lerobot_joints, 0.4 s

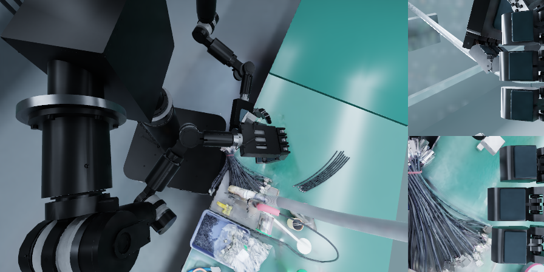R joints 106 -88 -134 -93 124 -59 -127, 414 -70 200, -12 -3 -99, -88 46 10, 11, tips -110 -70 127, -93 -90 114, -65 -103 117, -43 -122 110. L joints -85 -79 -94 67 -87 -70 80, 459 29 161, 64 -20 74, -47 -87 16, 25, tips -112 69 129, -97 97 126, -74 117 126, -50 134 118. Torso joints 42. Base. Camera 255 -320 920, -6 31 -95, 98 19 0
{"right_j1.pos": 106.5, "right_j2.pos": -87.5, "right_j3.pos": -133.6, "right_j4.pos": -92.7, "right_j5.pos": 124.4, "right_j6.pos": -59.1, "right_j7.pos": -126.8, "right_grip.pos": 9, "right_thumb_x.pos": -110.3, "right_thumb_y.pos": -70.3, "right_thumb_z.pos": 126.8, "right_index_x.pos": -93.1, "right_index_y.pos": -90.3, "right_index_z.pos": 114.2, "right_middle_x.pos": -65.0, "right_middle_y.pos": -102.9, "right_middle_z.pos": 116.5, "right_ring_x.pos": -43.2, "right_ring_y.pos": -121.7, "right_ring_z.pos": 110.3, "left_j1.pos": -84.9, "left_j2.pos": -78.9, "left_j3.pos": -93.7, "left_j4.pos": 66.5, "left_j5.pos": -87.1, "left_j6.pos": -69.8, "left_j7.pos": 79.7, "left_grip.pos": 22, "left_thumb_x.pos": -112.1, "left_thumb_y.pos": 68.6, "left_thumb_z.pos": 128.6, "left_index_x.pos": -96.5, "left_index_y.pos": 97.4, "left_index_z.pos": 125.5, "left_middle_x.pos": -73.8, "left_middle_y.pos": 117.0, "left_middle_z.pos": 126.0, "left_ring_x.pos": -50.4, "left_ring_y.pos": 134.2, "left_ring_z.pos": 117.9, "t1.pos": 42.2, "forward.pos": 0.0, "left.pos": 0.0, "turn_left.pos": 0.0}

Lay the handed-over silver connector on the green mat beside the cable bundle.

{"right_j1.pos": 117.3, "right_j2.pos": -96.8, "right_j3.pos": -134.5, "right_j4.pos": -71.7, "right_j5.pos": 119.8, "right_j6.pos": -59.7, "right_j7.pos": -117.7, "right_grip.pos": 9, "right_thumb_x.pos": -110.0, "right_thumb_y.pos": -70.1, "right_thumb_z.pos": 127.0, "right_index_x.pos": -93.2, "right_index_y.pos": -90.4, "right_index_z.pos": 114.3, "right_middle_x.pos": -65.0, "right_middle_y.pos": -103.0, "right_middle_z.pos": 116.5, "right_ring_x.pos": -42.9, "right_ring_y.pos": -121.2, "right_ring_z.pos": 109.7, "left_j1.pos": -87.1, "left_j2.pos": -81.9, "left_j3.pos": -91.5, "left_j4.pos": 65.6, "left_j5.pos": -83.5, "left_j6.pos": -67.0, "left_j7.pos": 78.7, "left_grip.pos": 21, "left_thumb_x.pos": -112.0, "left_thumb_y.pos": 68.5, "left_thumb_z.pos": 128.7, "left_index_x.pos": -96.2, "left_index_y.pos": 96.9, "left_index_z.pos": 125.4, "left_middle_x.pos": -73.6, "left_middle_y.pos": 116.7, "left_middle_z.pos": 125.9, "left_ring_x.pos": -50.1, "left_ring_y.pos": 133.9, "left_ring_z.pos": 117.8, "t1.pos": 42.2, "forward.pos": 0.1, "left.pos": 0.1, "turn_left.pos": 0.0}
